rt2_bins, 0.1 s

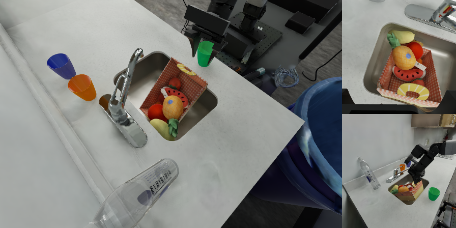R 428 72 153, 47 8 -88, 28 -96 7, 50. Camera 757 289 515, -30 -33 -89, -74 67 0

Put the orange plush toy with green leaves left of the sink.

0 137 132 124 124 125 142 82
